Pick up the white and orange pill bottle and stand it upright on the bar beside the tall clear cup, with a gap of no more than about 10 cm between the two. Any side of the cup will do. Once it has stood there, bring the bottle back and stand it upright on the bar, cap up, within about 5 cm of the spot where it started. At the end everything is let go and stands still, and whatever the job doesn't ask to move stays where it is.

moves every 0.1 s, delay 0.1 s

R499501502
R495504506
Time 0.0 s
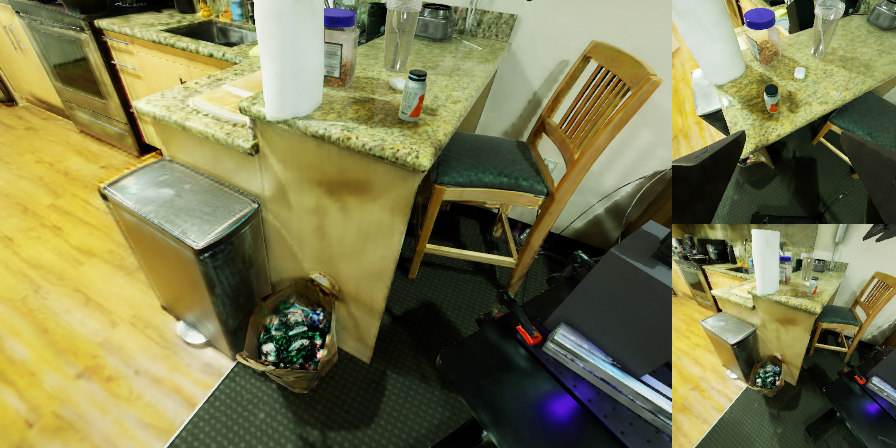C542 R584515407461566564586501552087

R490509512502499501500
R485515518503499502500
R481521523503499502500
R479525524503498502500
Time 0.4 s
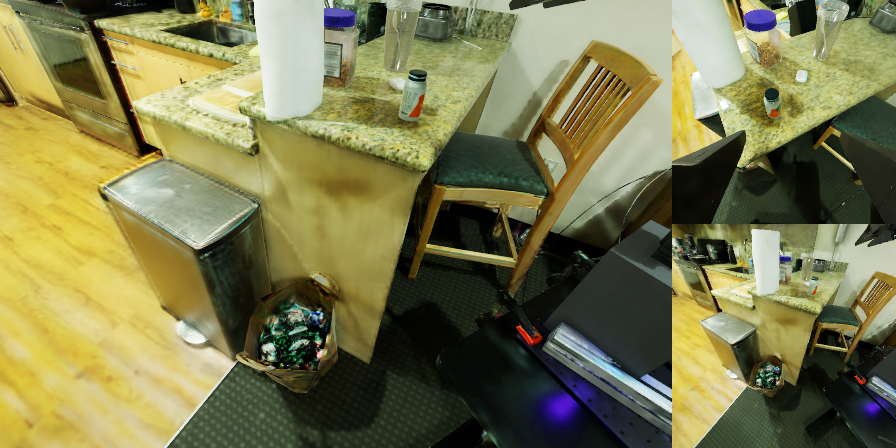C542 R578521414459564565585501553087

R478528524504498502500
R477532524504498503500
R477534522505498503500
R479535518505498503500
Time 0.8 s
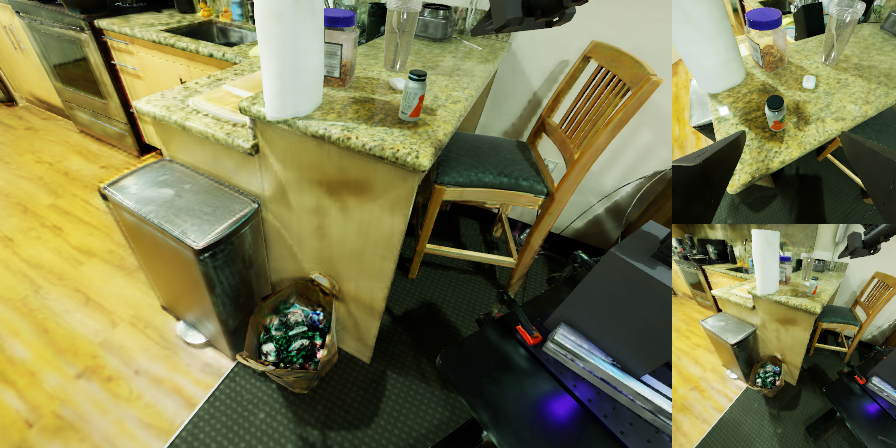C542 R569534423455559567584501555087

R481536515504498502500
R483535512504498502500
R486533508504498503500
R488529505504498503500
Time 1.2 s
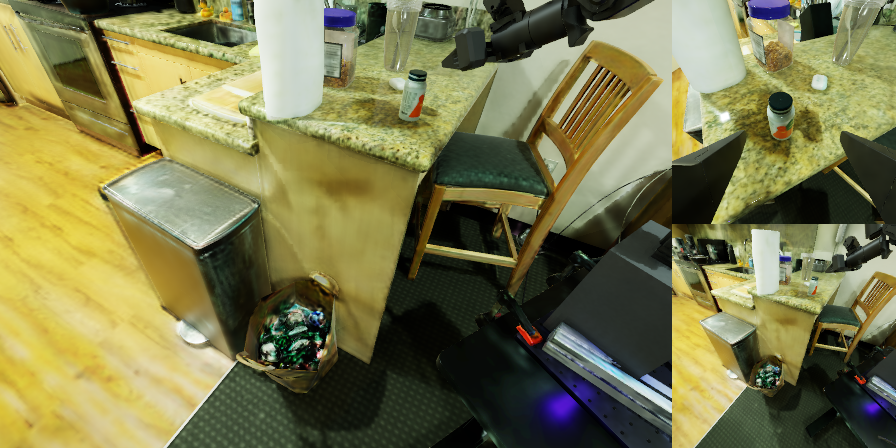C542 R563548427451553569582501557087

R491525503503498502500
R493519501503499501500
R495514500502499501500
R497508499
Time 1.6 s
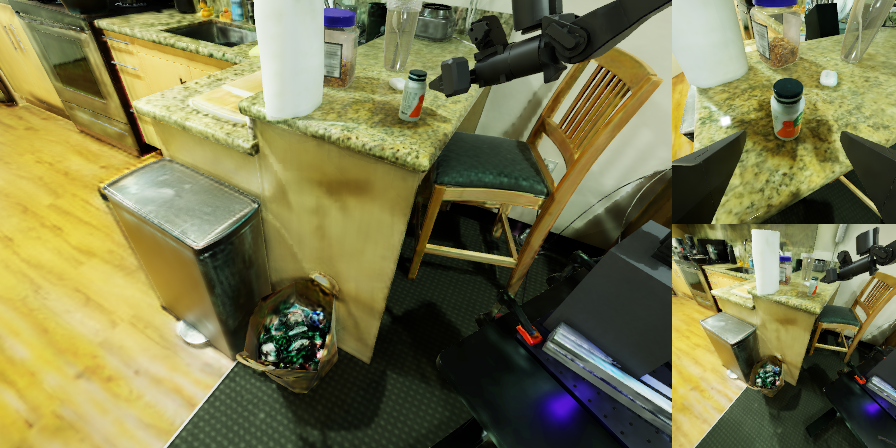C542 R559557428449549570581501559087

R499504500
hold
hold
hold
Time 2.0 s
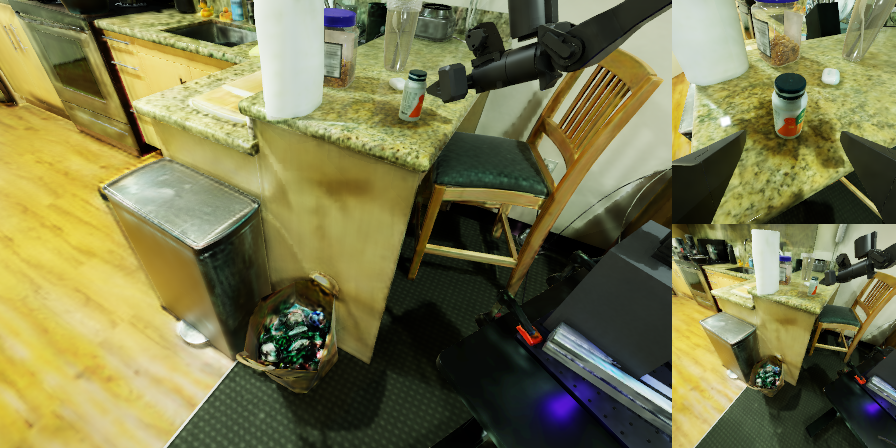C542 R560558428449549570581501559087

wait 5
R497503503502500501500
R495506508503500502500
R493509509504500503500
R493509509504500503500
R493508509504500503500
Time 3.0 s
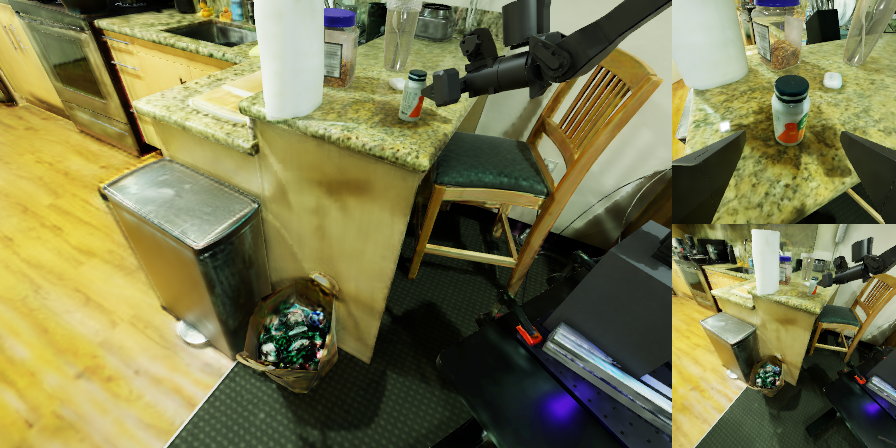C542 R557560431447543573581501559087

R493507509503500502500
R493507510503500502500
R492508510503499502500
R492507510504500503500
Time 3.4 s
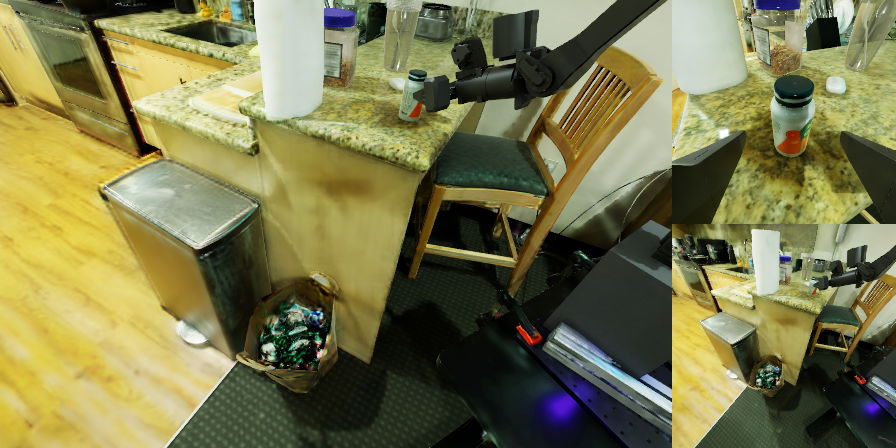C542 R554564435446539574581501559087

R493506510504500503500
R492505510504500503500
R492505511504500502500
R493504510503500503491
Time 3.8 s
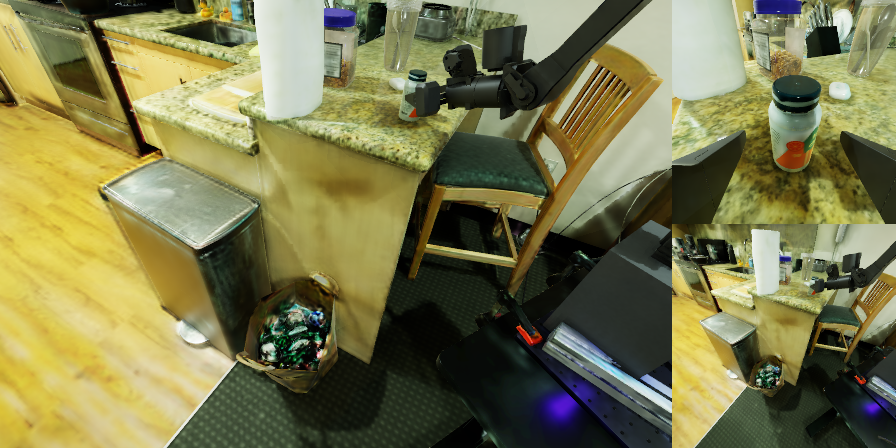C542 R551566439444532576581501559087

R494504509503500502491
R495503507502500501487
R496502506501500500492
R498501503500500500464
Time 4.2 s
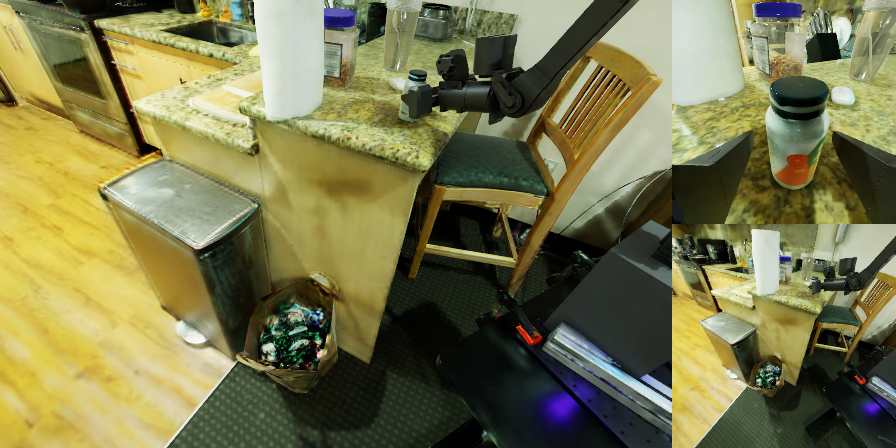C542 R549567442443529577581501559058

R500500501500500500477
R501500500500500500480
R500501500500500500490
R500500500500500500490
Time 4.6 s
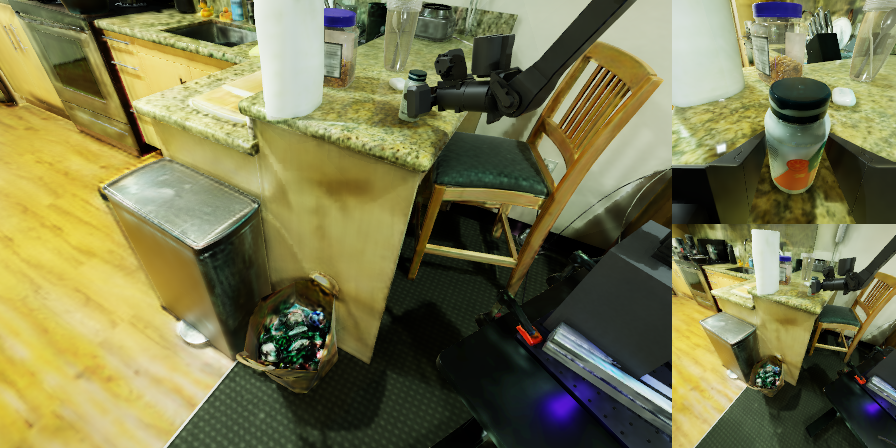C542 R548567442443529577581501559047

R500501500500500500490
R500497500
R500492500
R500489500
R500487501
R500486501
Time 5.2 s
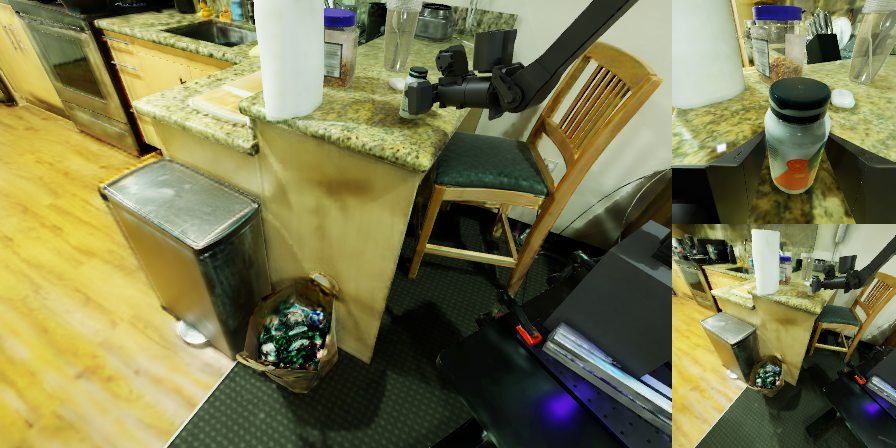C542 R548565442443530577581501559047

R500487502
R500486503
R501487503
R500487502
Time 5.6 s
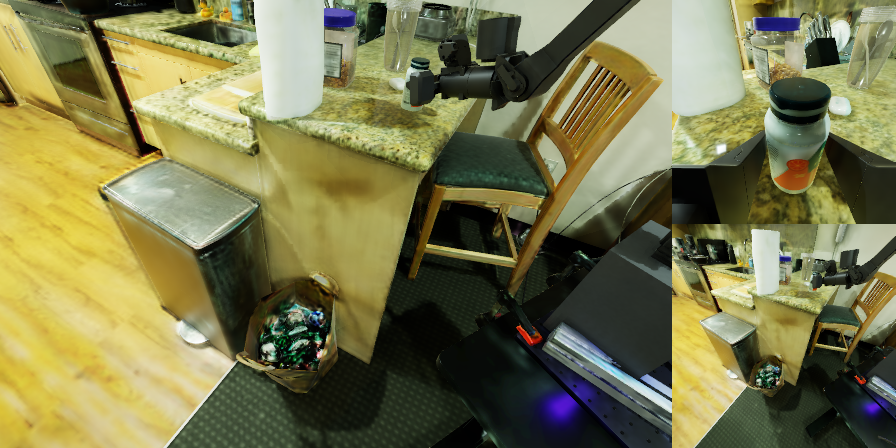C542 R549560443443530577581501559047

R500487503501501500490
R500492502
R500496501
R500498501
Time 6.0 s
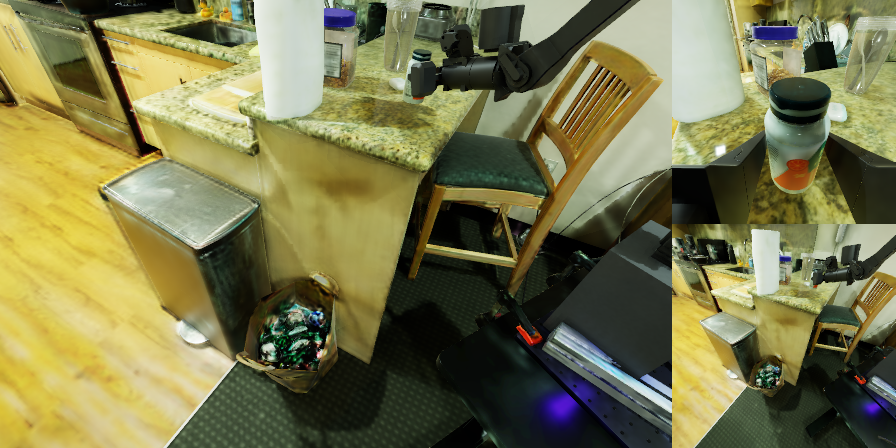C542 R549557444444530577581500559047

R500498501
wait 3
R499498502
R499498508
R498498516500501501490
R499499524499503500490
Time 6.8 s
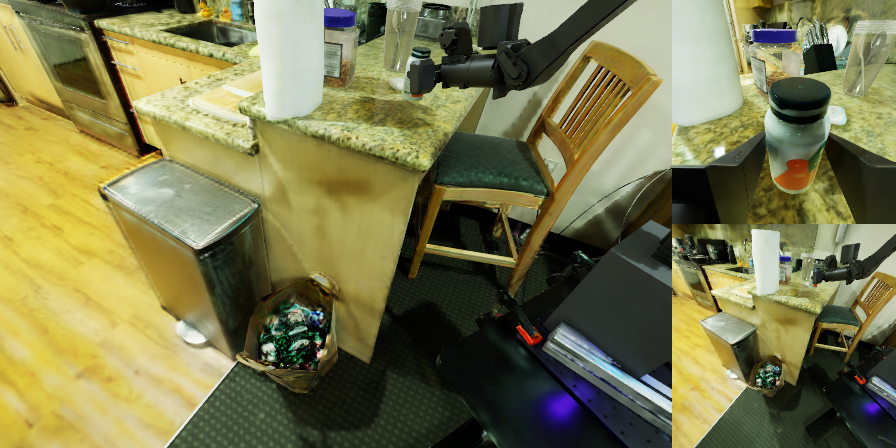C542 R548557447445529578582500558047

R498498531499504500490
R500498537500504500490
R502498542500504500490
R504499545500505500490
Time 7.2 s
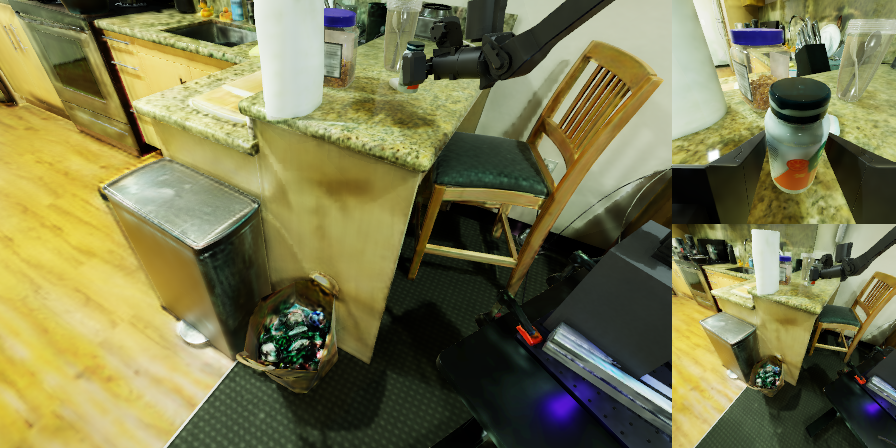C542 R548556461449529581585500553047

R506499546500505500490
R509500547500505500490
R511501546500505500490
R513502545500506500490
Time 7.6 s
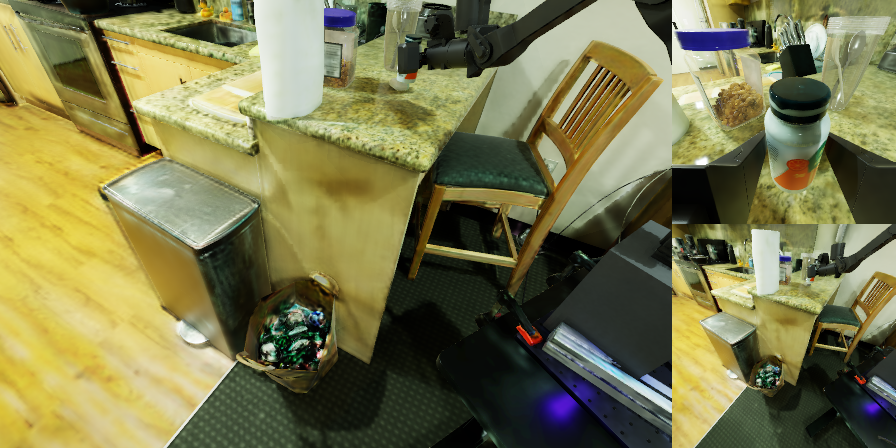C542 R551557480455530584588500547047

R515503543500506500490
R517502539500505501490
R519502535500505500490
R519503530500504500490
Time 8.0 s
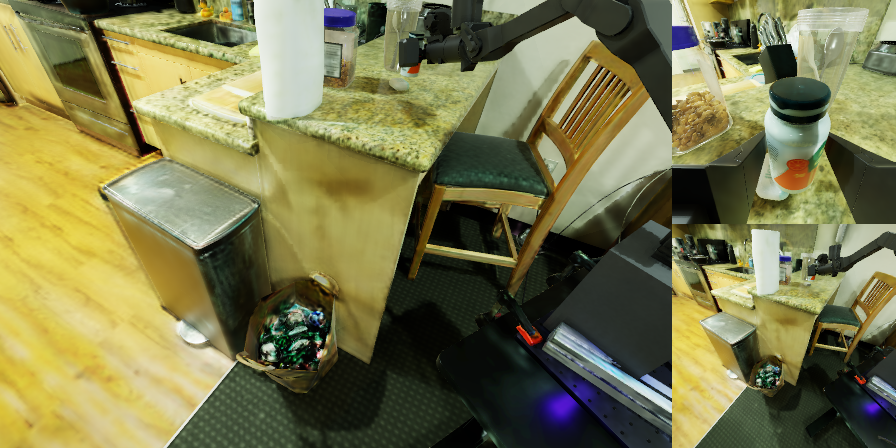C542 R557558496461529587591500541047

R517503526500504500490
R516503521500504500490
R513502516
R510502511500502500490
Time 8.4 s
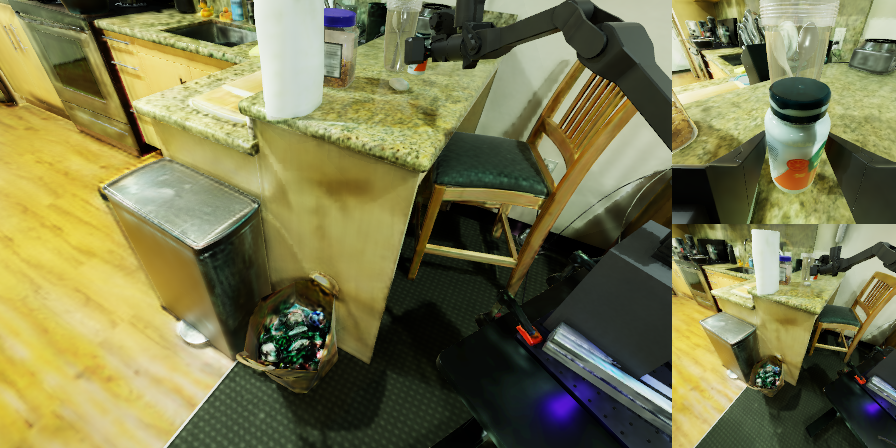C542 R563560504466530589593500536047

R507501507
R503501503
hold
hold
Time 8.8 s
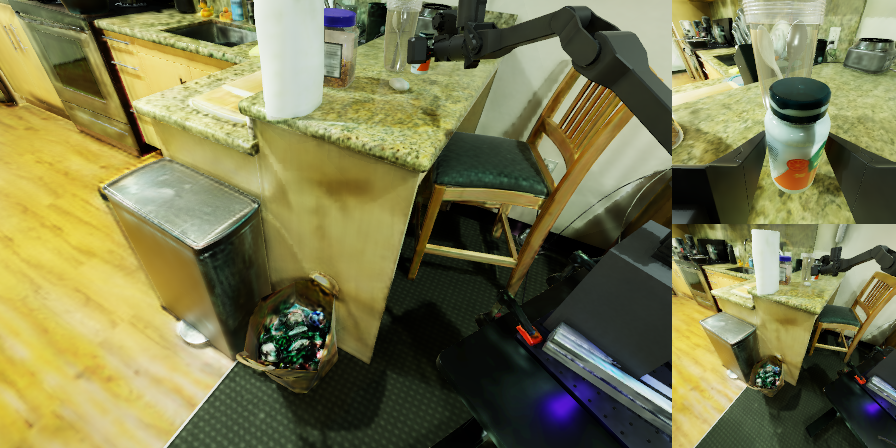C542 R565560506467530589594500535047

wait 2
R500503500
R500506500
R500508500
R500508500
R500506500
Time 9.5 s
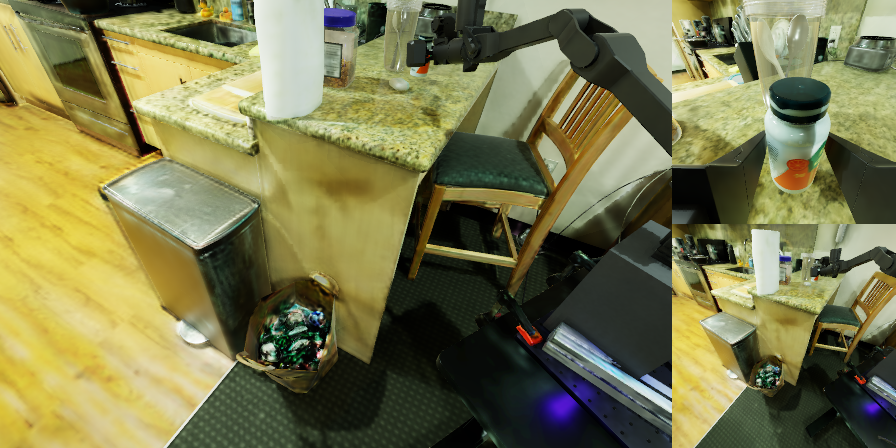C542 R565563506467530589594500535047

R500505500
R500505500
R501505500
R501506500
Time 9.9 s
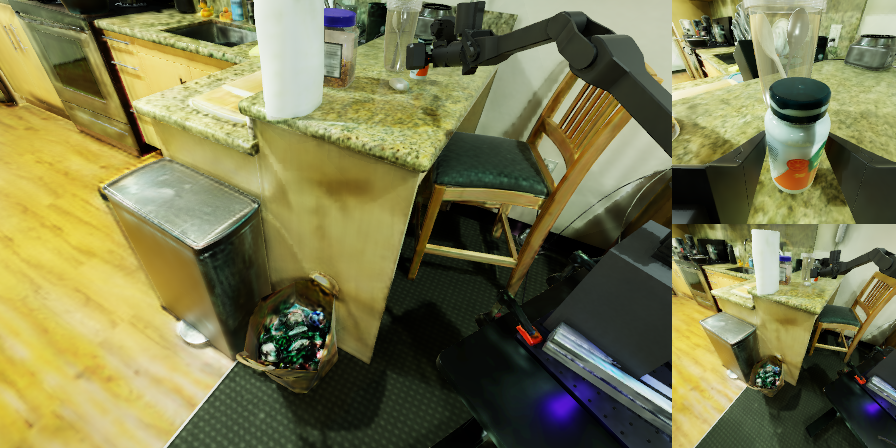C542 R565564506467530589594500535047

R499506499
R500505500
R500504500
R500504500
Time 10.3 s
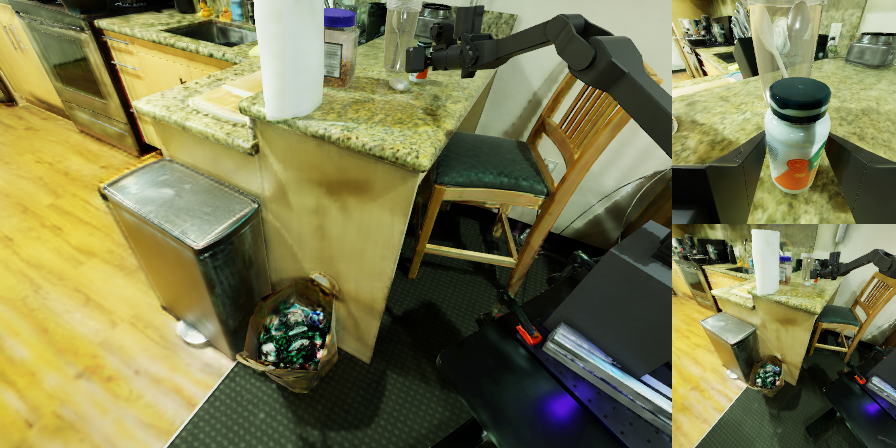C542 R565566506467530589594500535047

R499505500
R500504500
R500504500
R501505500
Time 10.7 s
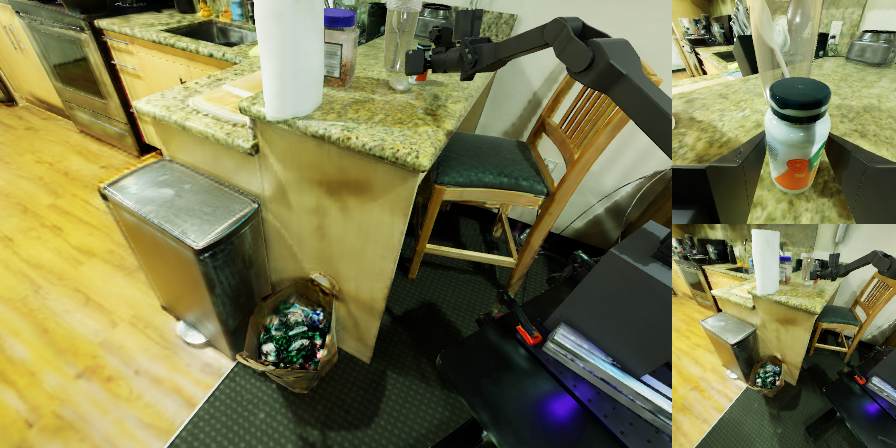C542 R565567506466530589594500535047

R500502500500500500540
R499502499499500500540
R500502499499500500531
R500502500500500500509
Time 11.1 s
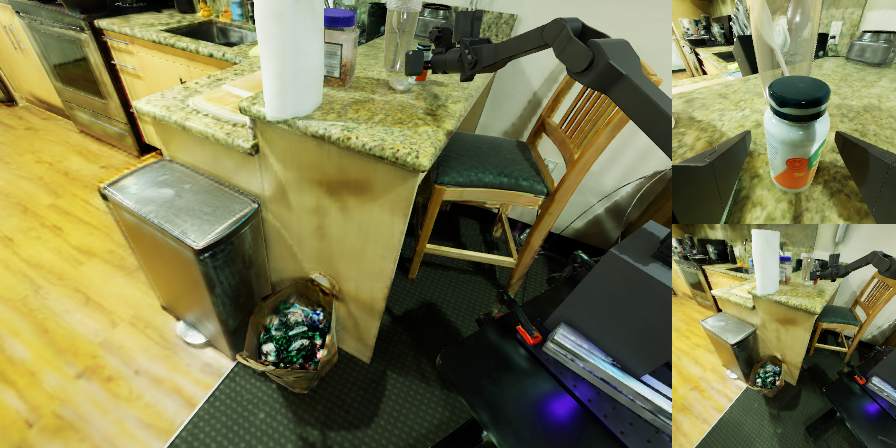C542 R565568506467530589594500535089

hold
hold
hold
hold
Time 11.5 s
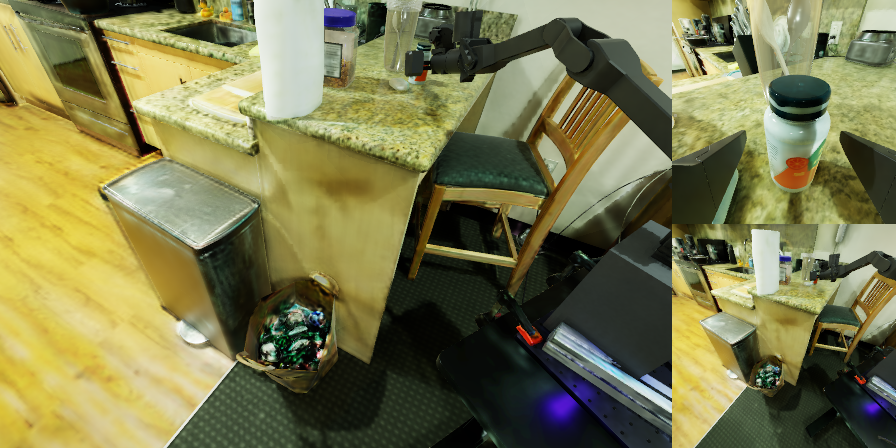C542 R565568506466530589594500535086

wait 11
R500500500500500500460
R500500500500500500460
R500500500500500500464
R500500500500500500486
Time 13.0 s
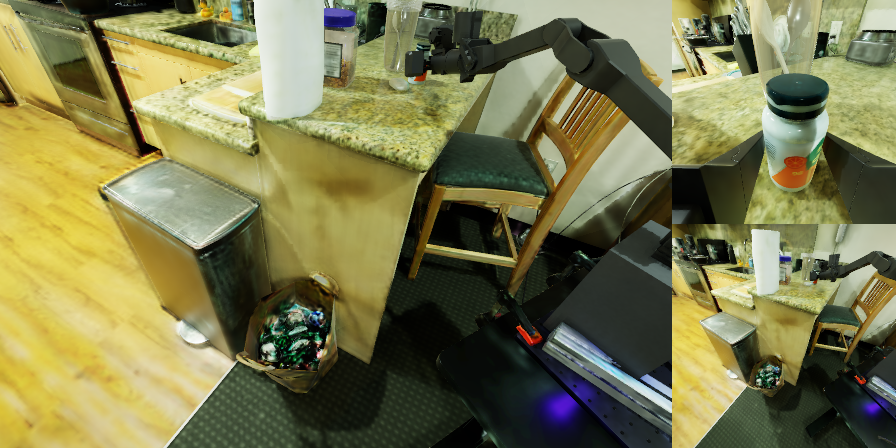C542 R565568506466530589594500535047

R500500500500500500489
R500500500500500500490
R500500500500500500490
R500496500
R500492500
R500488500
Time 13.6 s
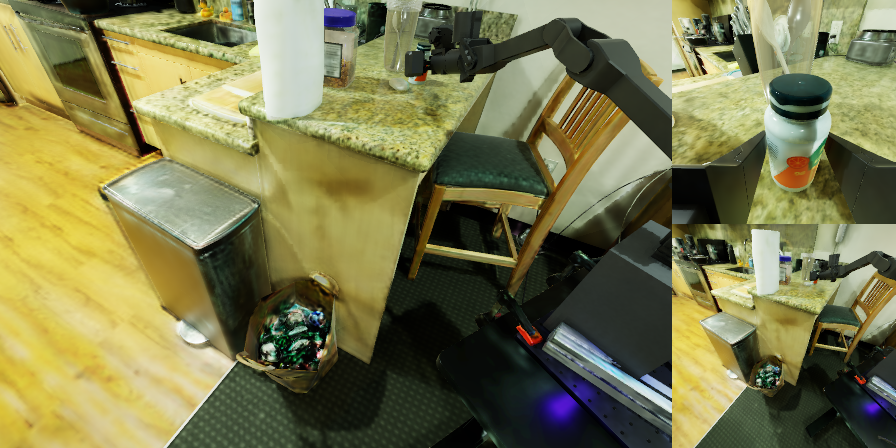C542 R565568506467530589594500535047

R500486500
R500485500
R500484499
R500485499
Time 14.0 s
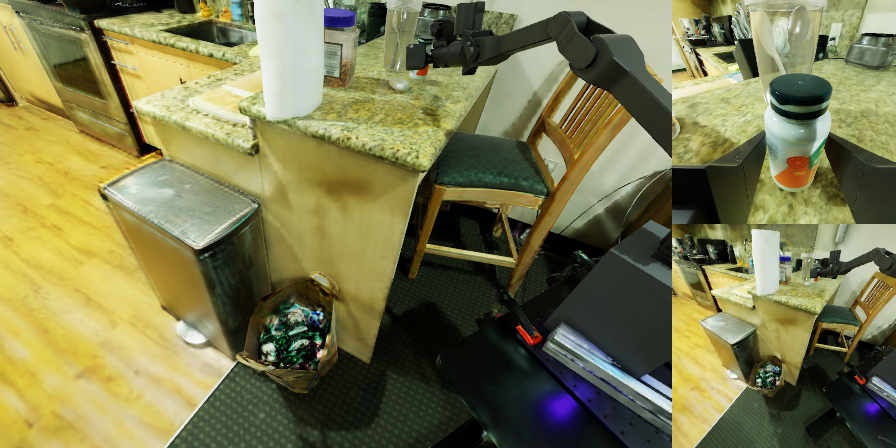C542 R565563506467530589594500535047

R499485499
R500485499
R500485498
R500486498
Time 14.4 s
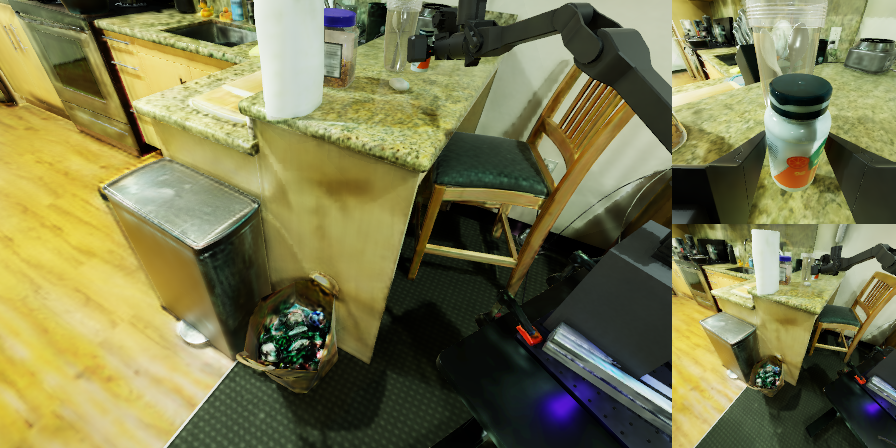C542 R565558505466530589594500535047

R500486498
R499491498
R500495499
R500498500
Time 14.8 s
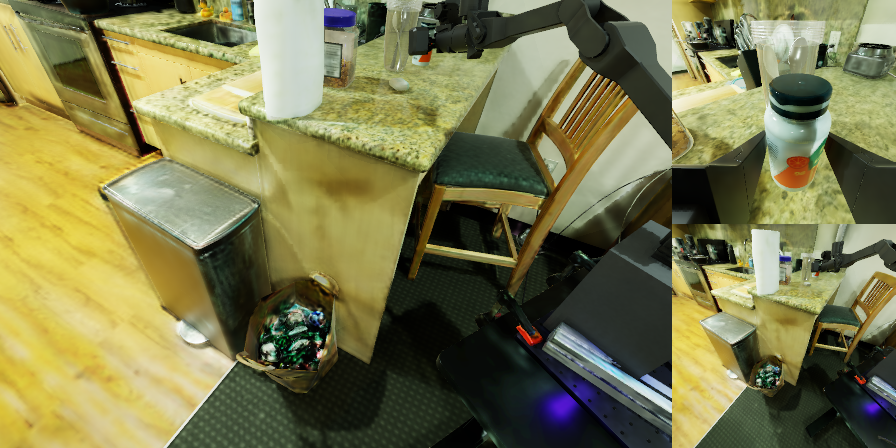C542 R564555505466530589594500535047

R501498501
R499498500
R500498500
hold
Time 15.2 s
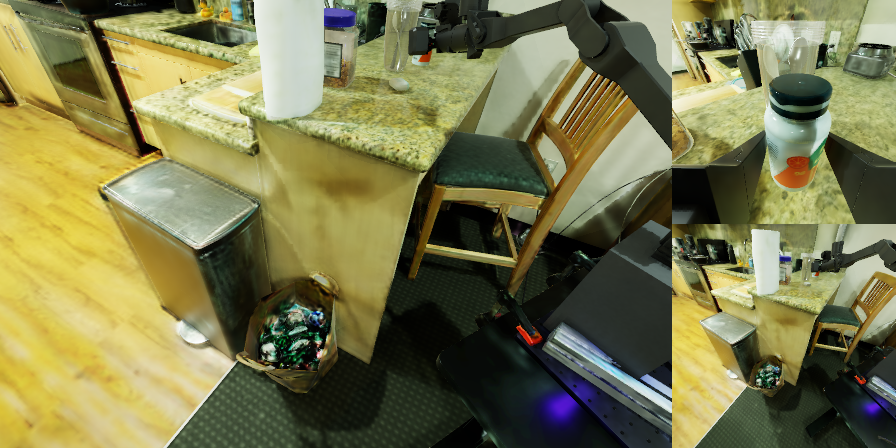C542 R564555505466530589594500535047

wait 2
R498499499
R496500496500499500490
R492502492500498500490
R486504486500497500490
R484505481500496500490
R483506477500496500490
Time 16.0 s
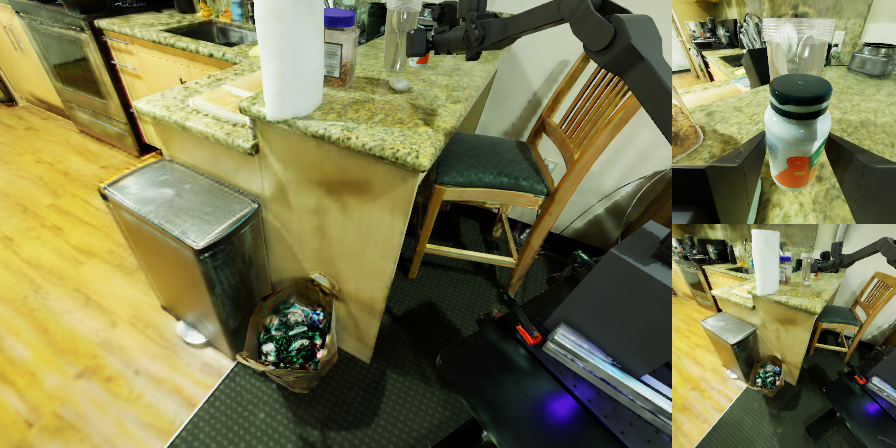C542 R560556500464530588592500538047

R482507473500496500490
R481508468500495500490
R482509463500494500490
R483509459500494500490
